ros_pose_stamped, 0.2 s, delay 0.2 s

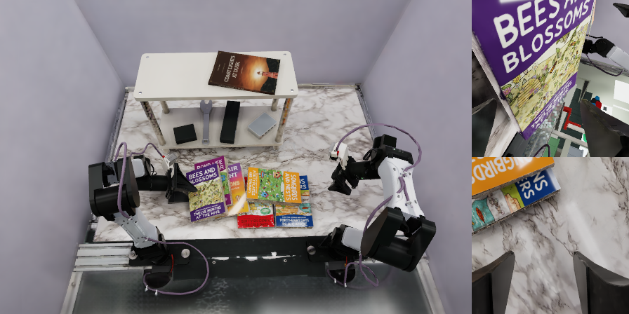R 216 -304 123, 30 59 -75, 89 -46 -1, 64. L 204 203 56, 11 -91 -39, 7 -38 92, 86. Camera -146 52 945, 49 -2 -87, -3 -100 0
right_pose: {position: {x: 0.2157, y: -0.3038, z: 0.1228}, orientation: {x: -0.799, y: -0.486, z: -0.300, w: 0.189}}
right_gripper: {position: 0.0642}
left_pose: {position: {x: 0.2043, y: 0.2029, z: 0.0561}, orientation: {x: 0.831, y: 0.061, z: 0.025, w: 0.552}}
left_gripper: {position: 0.0864}

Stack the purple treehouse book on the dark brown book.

right_pose: {position: {x: 0.2158, y: -0.3035, z: 0.1229}, orientation: {x: -0.798, y: -0.486, z: -0.301, w: 0.189}}
right_gripper: {position: 0.0646}
left_pose: {position: {x: 0.2065, y: 0.1754, z: 0.0510}, orientation: {x: 0.822, y: 0.061, z: 0.032, w: 0.565}}
left_gripper: {position: 0.0870}
